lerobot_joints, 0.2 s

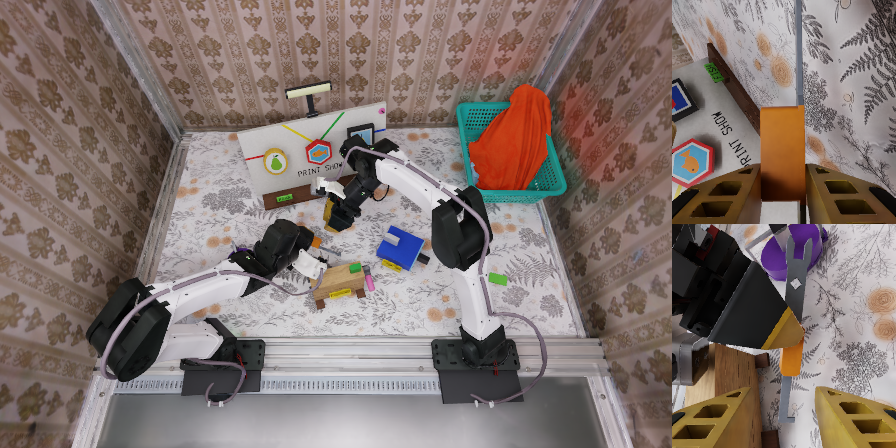R joints 33 125 109 -67 -47 -50, 297 47 144, -35 65 -68, 92 10 -38, 34. L joints -43 71 29 1 -10 94, 273 107 97, 67 -35 -65, -48 47 -74, 22. Camera -165 4 949, 49 2 -87, 0 -100 -3
{"right_j1.pos": 32.8, "right_j2.pos": 124.6, "right_j3.pos": 108.6, "right_j4.pos": -67.2, "right_j5.pos": -47.0, "right_j6.pos": -50.3, "right_grip.pos": 37, "left_j1.pos": -43.4, "left_j2.pos": 71.1, "left_j3.pos": 29.1, "left_j4.pos": 0.9, "left_j5.pos": -9.9, "left_j6.pos": 93.5, "left_grip.pos": 24}

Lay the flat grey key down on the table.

{"right_j1.pos": 32.8, "right_j2.pos": 125.2, "right_j3.pos": 108.6, "right_j4.pos": -67.2, "right_j5.pos": -47.1, "right_j6.pos": -50.3, "right_grip.pos": 37, "left_j1.pos": -46.6, "left_j2.pos": 68.9, "left_j3.pos": 27.9, "left_j4.pos": 8.4, "left_j5.pos": -14.8, "left_j6.pos": 94.9, "left_grip.pos": 11}
